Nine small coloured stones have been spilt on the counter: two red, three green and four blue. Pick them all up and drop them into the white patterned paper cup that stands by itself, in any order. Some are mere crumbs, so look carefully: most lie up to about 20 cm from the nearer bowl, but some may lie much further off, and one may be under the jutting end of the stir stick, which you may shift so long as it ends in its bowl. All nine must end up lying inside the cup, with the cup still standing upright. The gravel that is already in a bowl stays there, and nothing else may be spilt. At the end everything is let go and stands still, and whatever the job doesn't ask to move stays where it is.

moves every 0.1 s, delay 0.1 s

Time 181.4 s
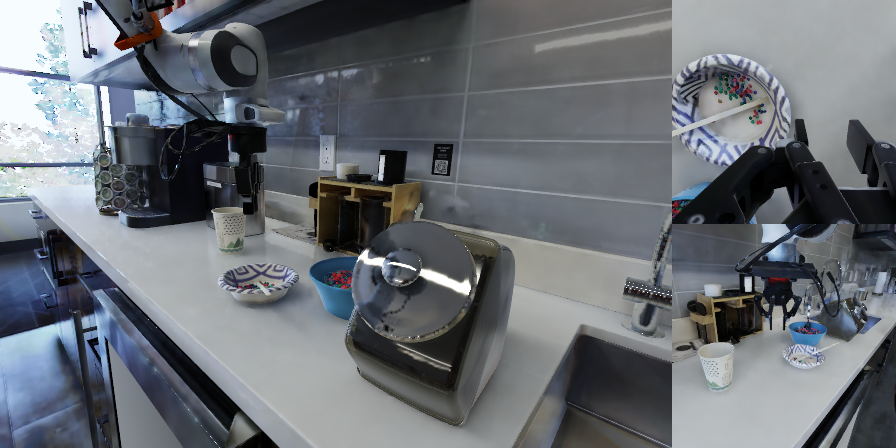C513 R456537429501600497502503600035e411431326

R515500466503520501500
R516500465503521501500
R514499469503519501500
R516499468503520501500
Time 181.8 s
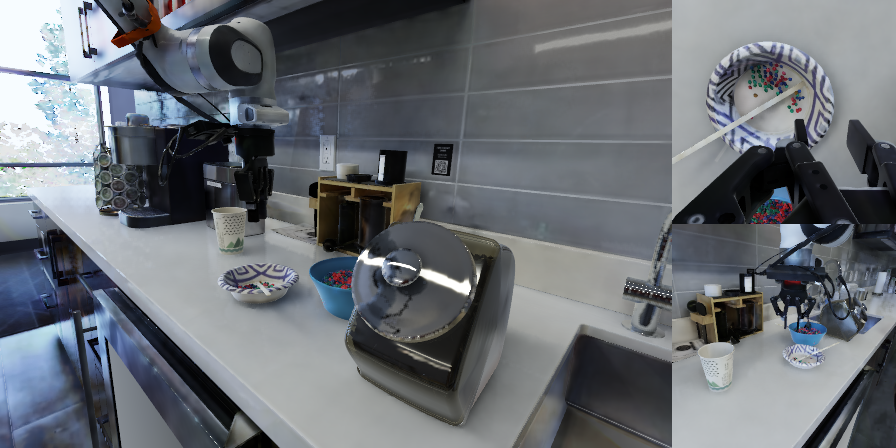C513 R462538417502600497521503598035e409429320

R517499467504521501500
R515499471504519501500
R515501469504519501500
R516502468503520501500
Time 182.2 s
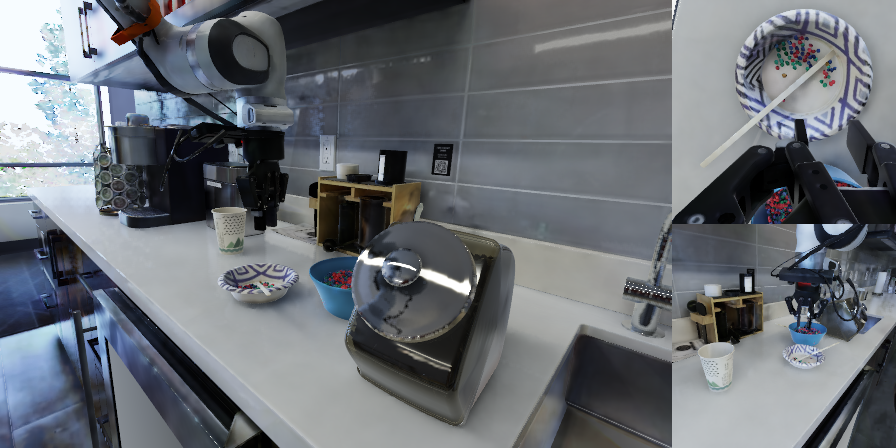C513 R468539406502600497539503592035e407428314

R514502472503518501500
R515503471503519501500
R516504470504520500500
R516504471504520500500
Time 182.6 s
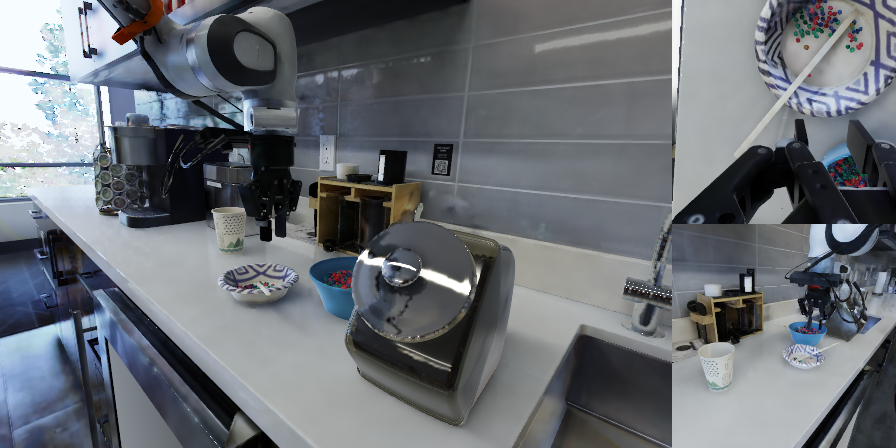C513 R474542395501600496555503584035e405428310

R517506469503520500500
R518507468503521500500
R517507471503519499500
R518509470503520499500
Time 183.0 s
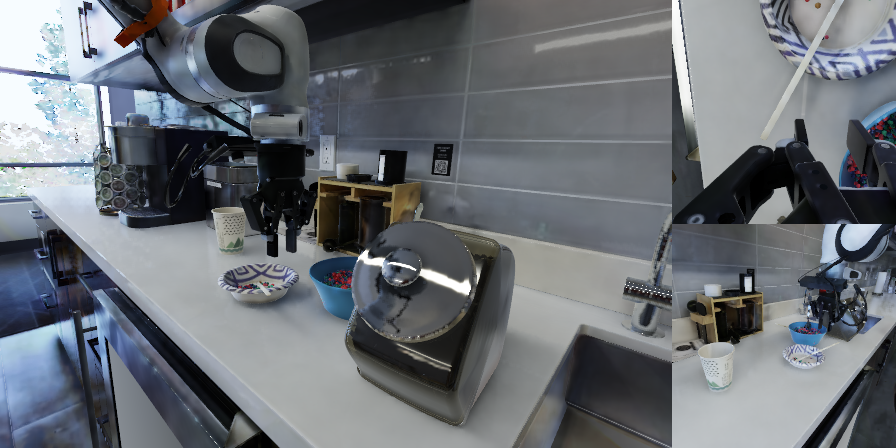C513 R479545384500600497570502571035e404428308

R518511468502521499500
R518510471502519499500
R521512471502518498500
R524515472502517498500
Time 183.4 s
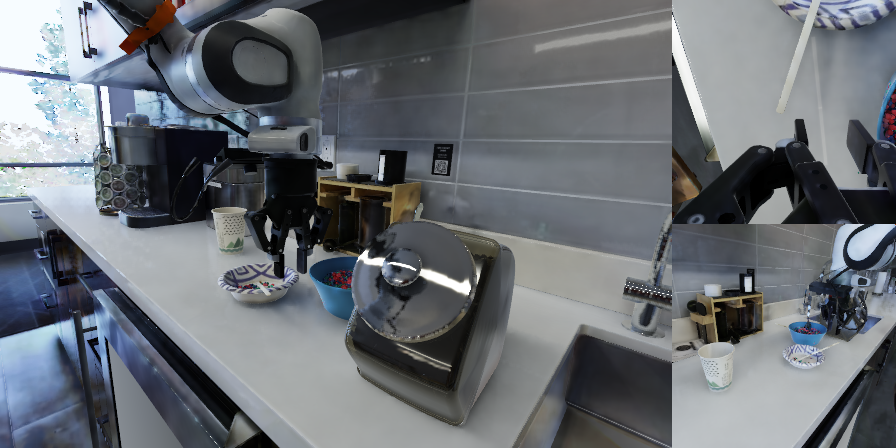C513 R483549374499600497581502558035e404428306

R527517471501516498500
R524515478501513499500
R526517484501508499500
R529519489501505499500
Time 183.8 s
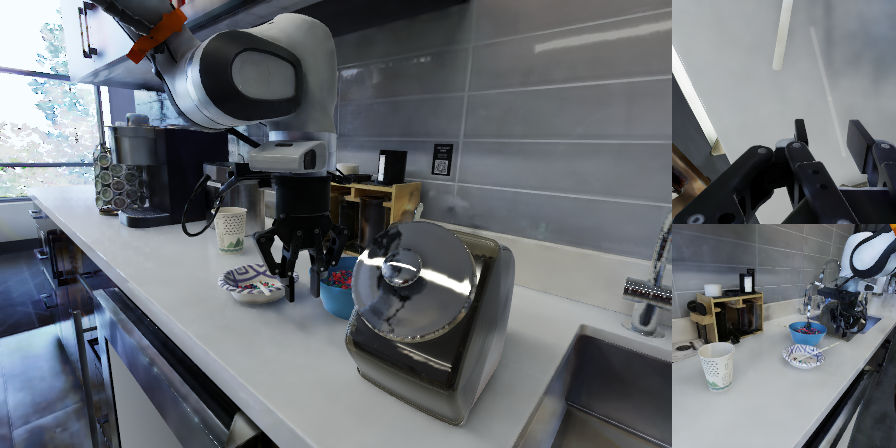C513 R489555364500600498590501544035e405428306

R533523494
R535524497
R534521500
R533517504
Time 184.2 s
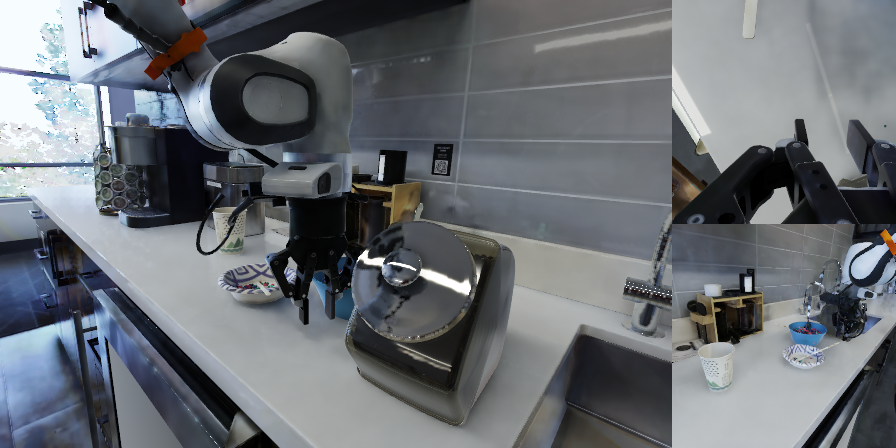C513 R494560360501600499591500540035e410428309

R531514507
R528511508
R525509508
R522507508
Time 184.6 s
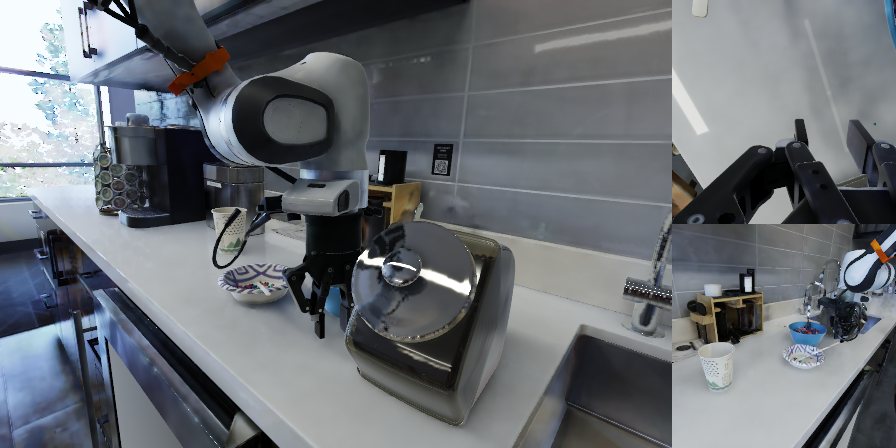C513 R500565360501600498591500541035e417430313

R521506508
R520506509
R520506509
R518505508
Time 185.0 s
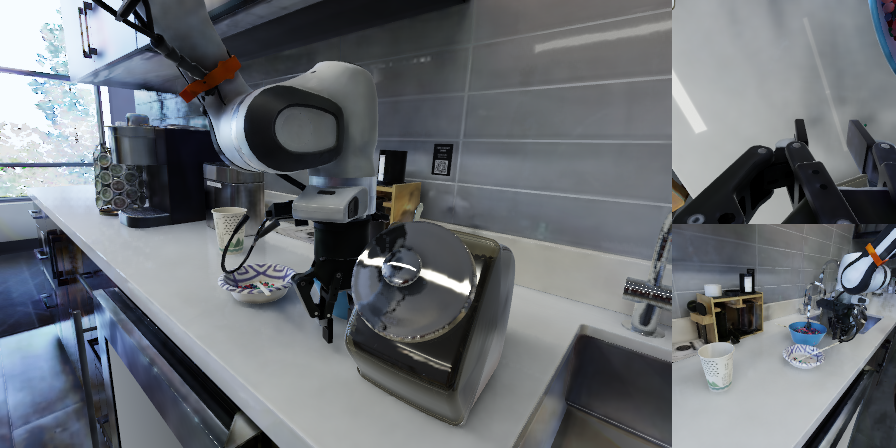C513 R502567360501600498591500541035e420430316

R517504508
R516503508
R515502507
R514501507
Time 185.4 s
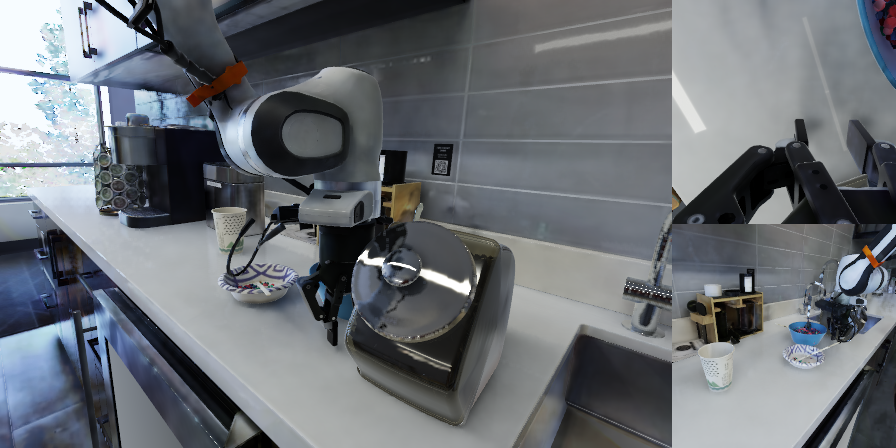C513 R504568361501600497591500541035e421431317

R513501506
R512500506
R512500506
R511500507
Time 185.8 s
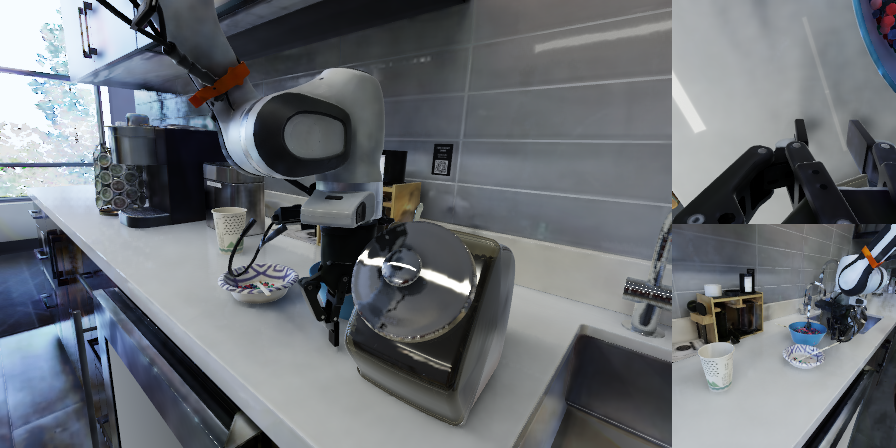C513 R505568361501600498591500541035e422431317

R510501506
R507501504
R503501503
hold
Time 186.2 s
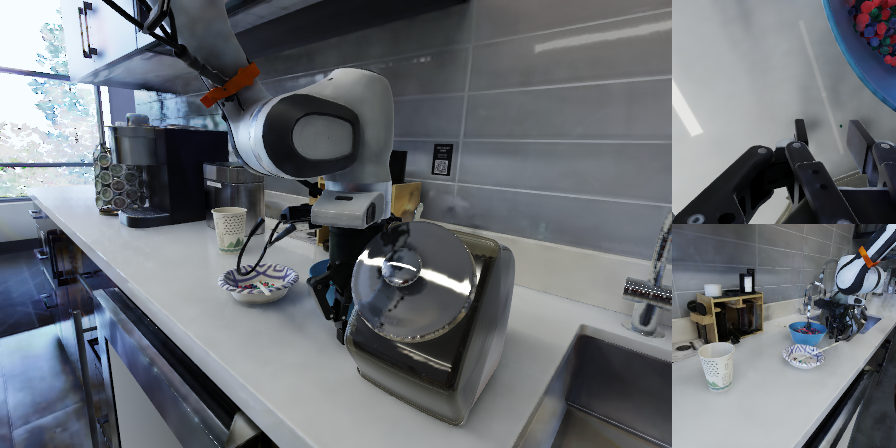C513 R507568362501600499591500541035e424432318

R498500501
R498499501
R498499500
R498499500
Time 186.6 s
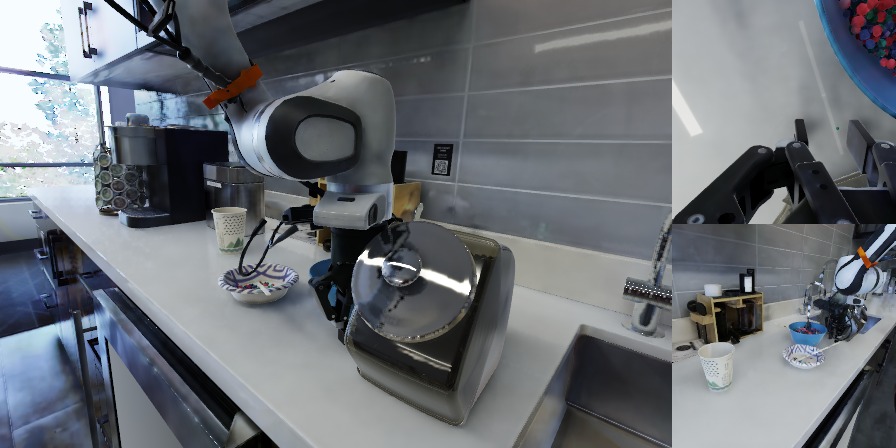C513 R508569362501600499591500541035e424432319

R498499499
R498499499
R498499499
R498499499
R498499499
R498499499
R498499499
R498499499
R498499499
R498499499
R498499499
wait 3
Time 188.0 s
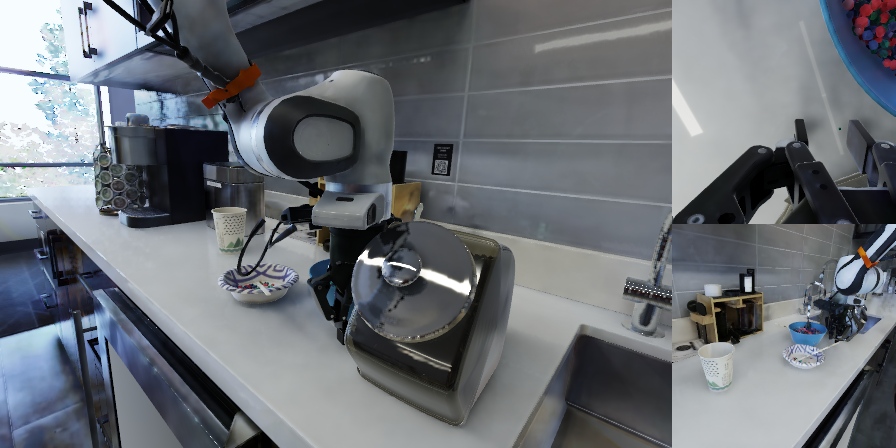C513 R507569362501600499591500541035e424432319

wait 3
R501502501
R501505501
R501506501
R502508502
R502509502
R503510502
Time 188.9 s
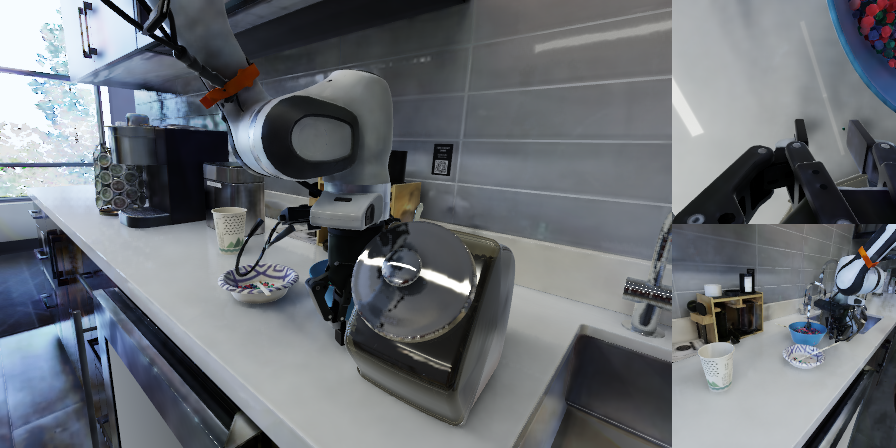C513 R507569362500600499591500541035e424432318

R504511503
R504512503
R504513503
R504513503
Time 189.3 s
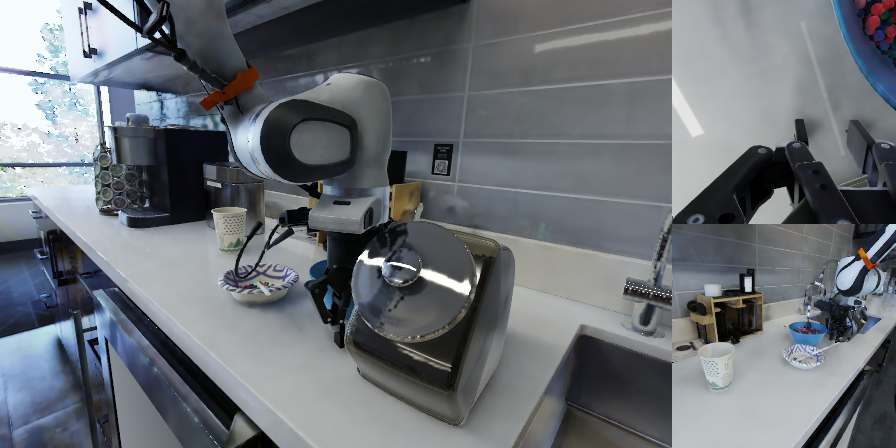C513 R506570362500600499591500541035e424432319

R504513503
R504514503
R504514503
R500500500
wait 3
R500500500500500500464
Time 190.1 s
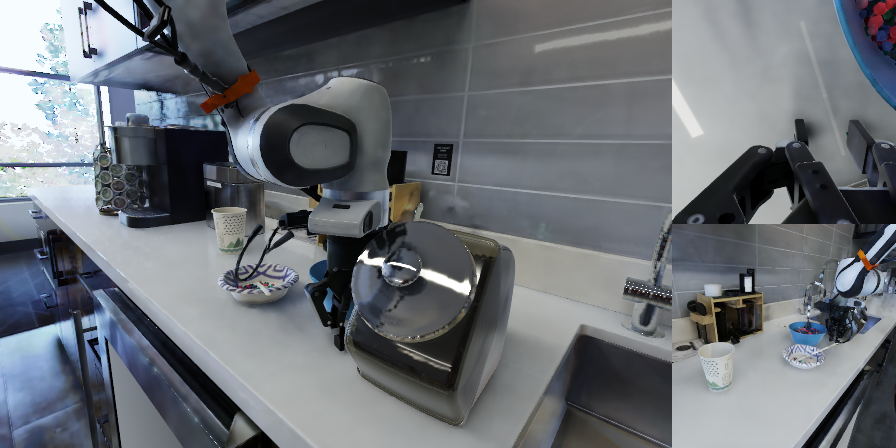C513 R506571362501600499591500541035e424432319

R500500500500500500464
R500500500500500500466
R499499499500500500476
R499499499500500500486
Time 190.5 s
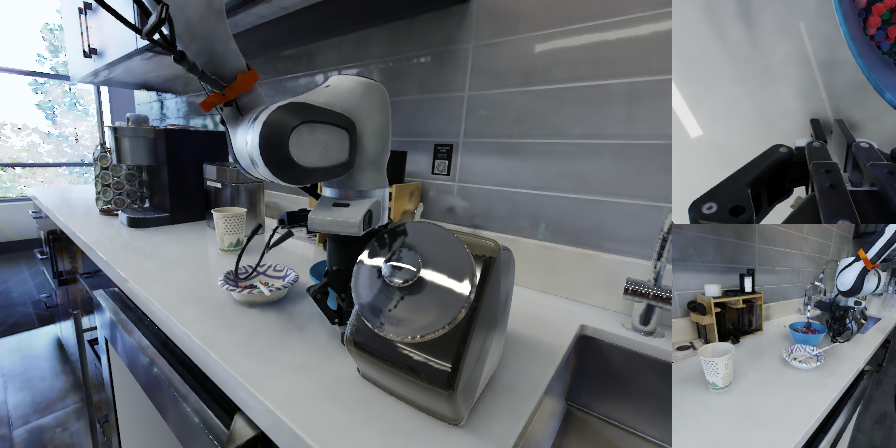C513 R506570362501600500591499541009e424432319

R500499500
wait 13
R499497500
R499493499
R490486496
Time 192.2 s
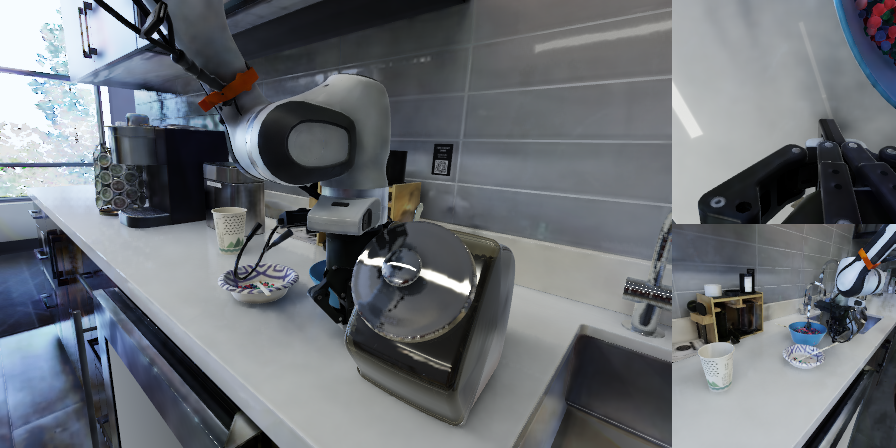C513 R506570362501600500591499541001e423432318

R481479492
R467468485
R457459480
R465467482
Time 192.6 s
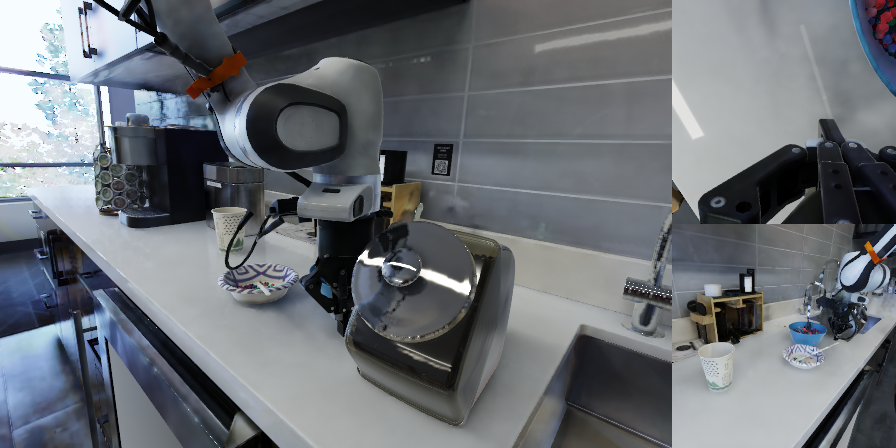C513 R502565361500600500591499541001e418430314

R476477487
R487489491
R493498494
R497501495
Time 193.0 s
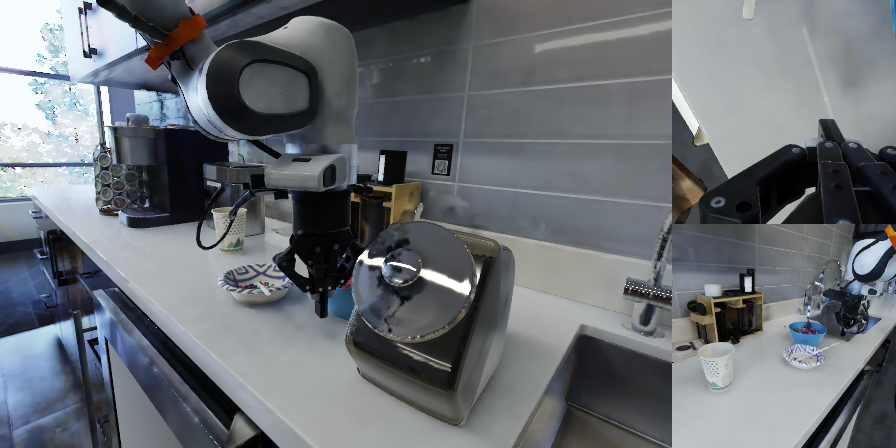C513 R495557358501600502591498541001e408428307

R499502496497500500499
R500500497
hold
hold
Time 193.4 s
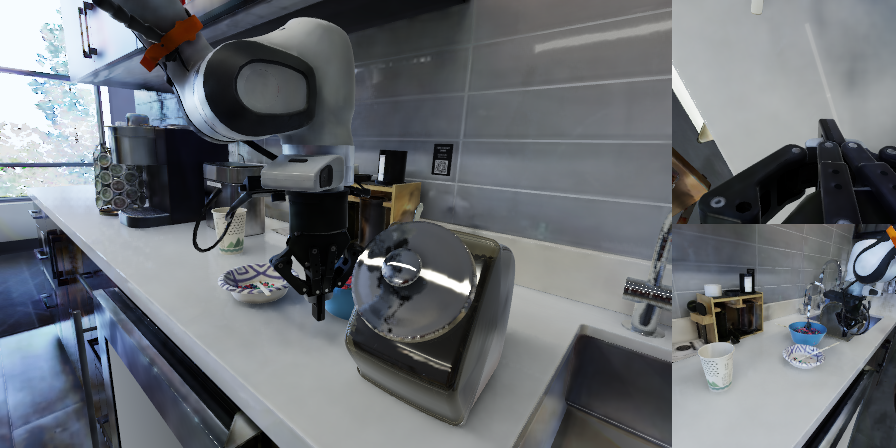C513 R494558357501600500591499541001e408428306

hold
hold
hold
R502499501
R502499500
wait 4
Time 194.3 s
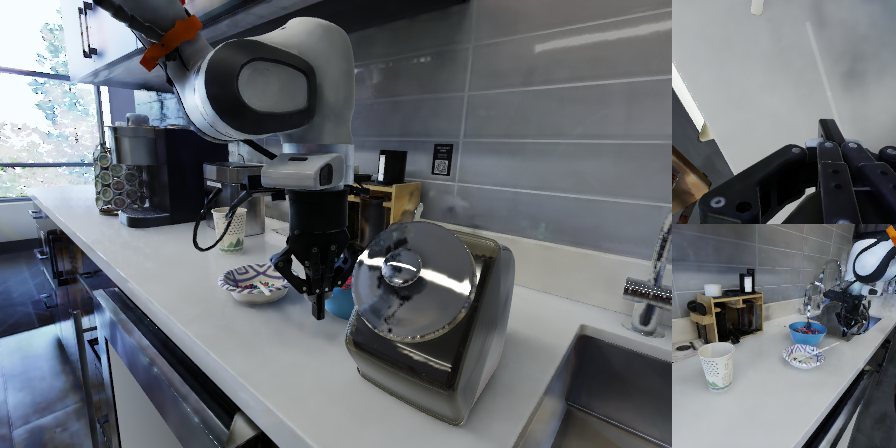C513 R494557357501600499591499541001e408428306

hold
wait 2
R493494505
R485487509
R474483516
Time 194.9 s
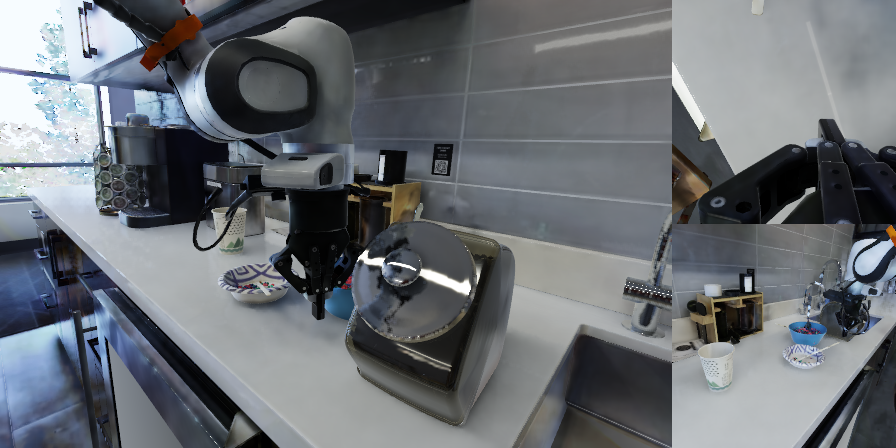C513 R494557357501600499591500541001e407428306

R465480520501499500499
R458480522
R462485517
R459488517502499500499
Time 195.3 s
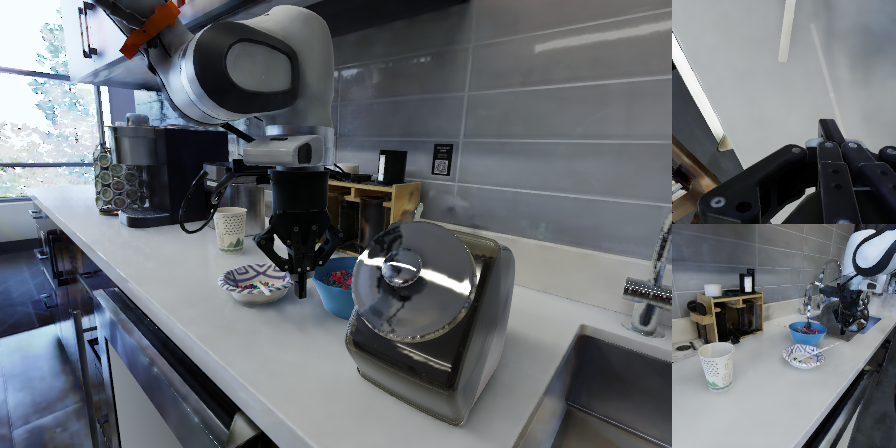C513 R487552363501600498590501543001e402428304

R457490518502498500499
R453490521503498501499
R461492517503499501499
R460492519503499501499
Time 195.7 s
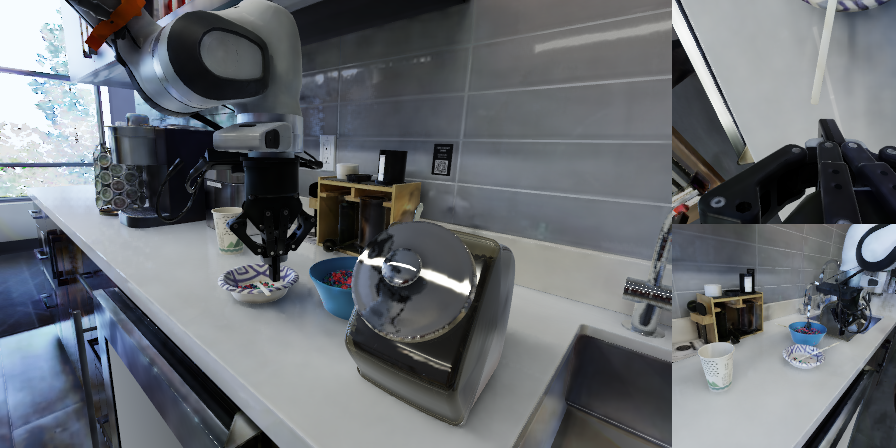C513 R477549369501600497589500545001e396428301

R459492521503500501499
R454491525503499502499
R461493521503499502499
R462493522503499501499
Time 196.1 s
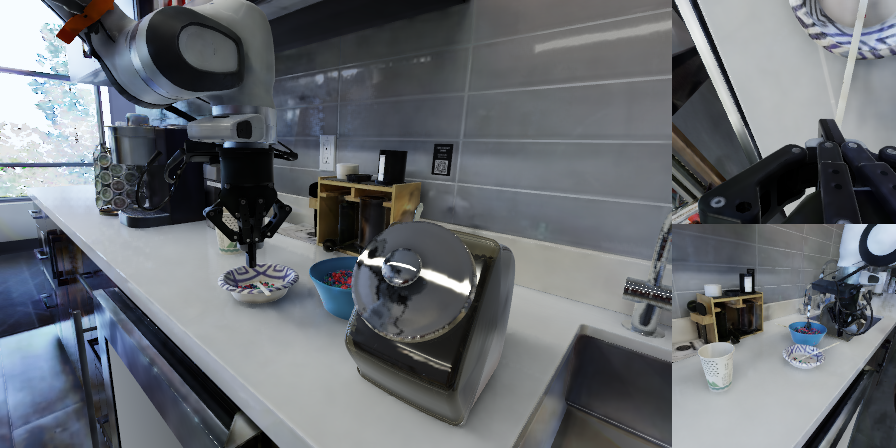C513 R467546375501600496588500547001e392429298

R462493525504500501499
R459493529503499502499
R465494524503499502499
R467493528503499502499
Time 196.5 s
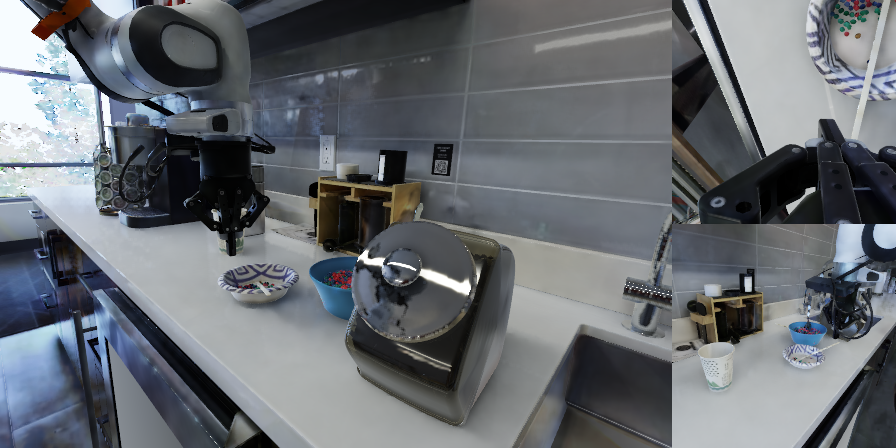C513 R457544383502600497588499548001e390429297

R468492533503500503499
R466491538503499503499
R471493533502499503499
R473495537502499503499
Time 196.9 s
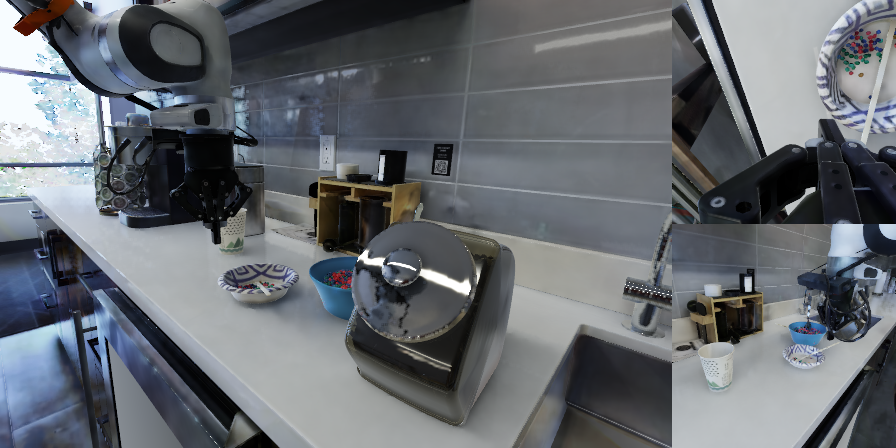C513 R449541390503600498587498550001e390429297

R475497541501499504499
R473497547501499504499
R478499540501500505499
R479500542501500505499
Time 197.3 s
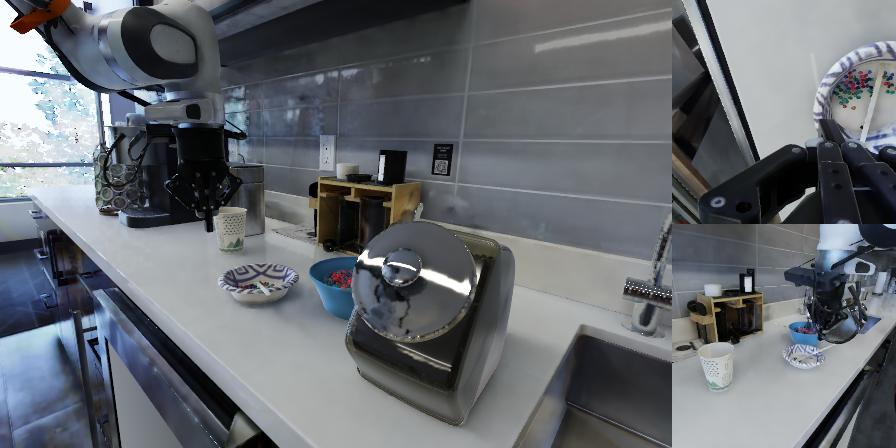C513 R443539400504600499585497552001e391428301

R480500545501499505499
R479499550501499504499
R481500543501499504499
R484500544500499504499
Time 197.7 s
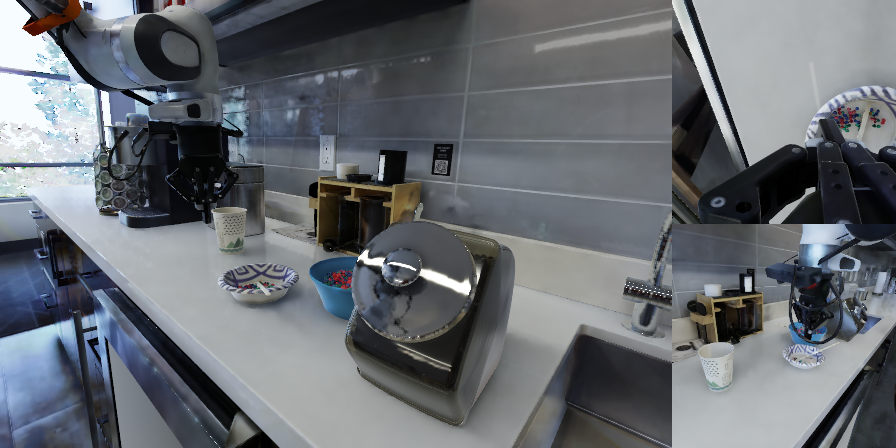C513 R438538412503600500585498553001e395428308

R487501546500499503499
R488500551
R490502543499499502499
R491503545499498502499
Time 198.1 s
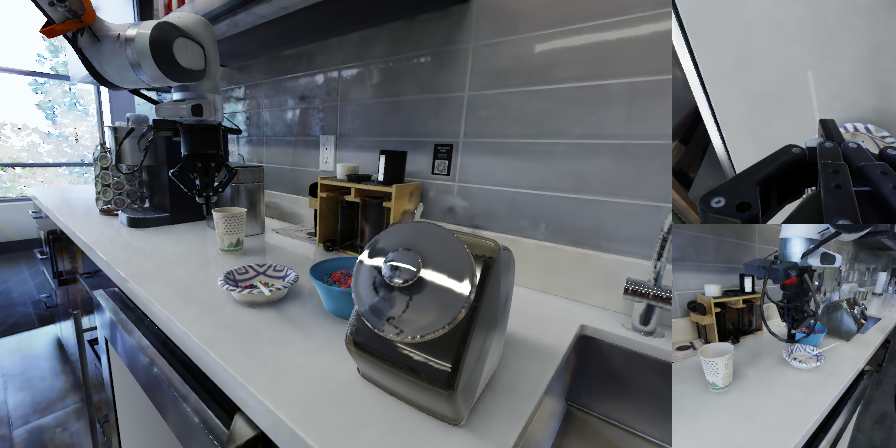C513 R435536422502600500584498554001e399428314

R492503547499498502499
R492502553500498502499
R493503543500499503499
R494504545499499503499
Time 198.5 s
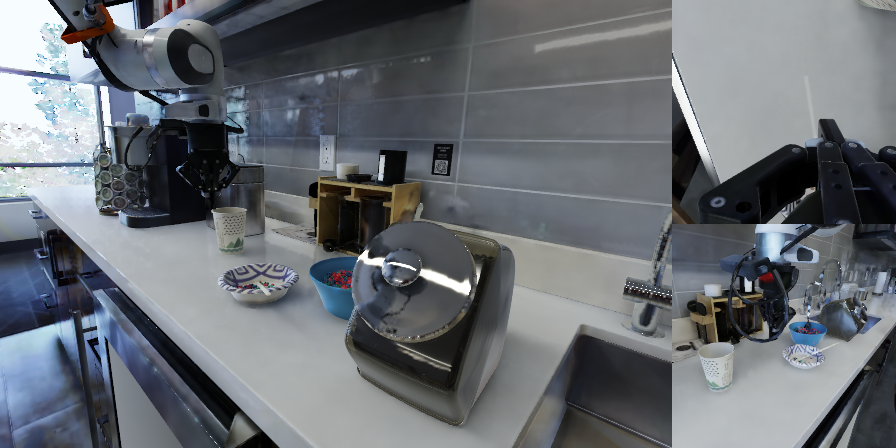C513 R434535435502600500583498556001e406430324

R496505547499498502499
R496504553
R495505546
R495508546500499503499
